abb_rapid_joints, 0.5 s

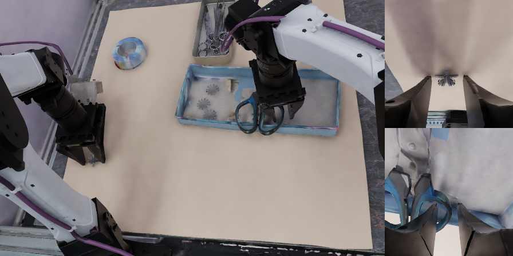R joints 48 141 126 -66 7 30, 326 56 38, 18 4 -98, 30 -95 2, 28. L joints 32 96 53 -45 0 20, 191 438 15, -2 -1 -100, 21 -98 0, 39. Camera -82 -29 703, 45 32 -84, 24 -94 -23
T_ROB_R: MoveAbsJ [47.6,141.2,126.4,-65.9,6.9,30.0], vmax, fine, tool0;
T_ROB_R: g_MoveTo 28.2;
T_ROB_L: MoveAbsJ [32.0,96.2,52.6,-45.3,-0.4,19.9], vmax, fine, tool0;
T_ROB_L: g_MoveTo 39.2;

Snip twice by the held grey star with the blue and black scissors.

T_ROB_R: MoveAbsJ [47.7,140.8,126.8,-66.3,6.8,30.0], vmax, fine, tool0;
T_ROB_R: g_MoveTo 0.0;
T_ROB_L: MoveAbsJ [31.8,96.4,52.7,-45.2,-0.6,19.8], vmax, fine, tool0;
T_ROB_L: g_MoveTo 26.6;
